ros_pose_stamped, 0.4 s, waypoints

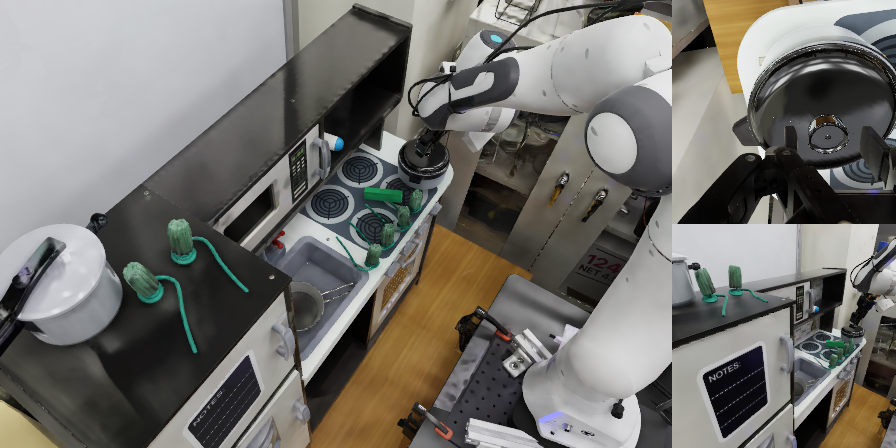R 483 -339 94, 27 -5 -96, 18 98 0, 51. Camera 215 506 964, 31 -50 -81, -85 -53 0
pose: {position: {x: 0.4830, y: -0.3386, z: 0.0936}, orientation: {x: 0.088, y: 0.986, z: -0.012, w: 0.139}}
gripper: {position: 0.0505}

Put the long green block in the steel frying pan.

pose: {position: {x: 0.4822, y: -0.3215, z: 0.1258}, orientation: {x: 0.057, y: 0.988, z: -0.008, w: 0.145}}
gripper: {position: 0.0444}
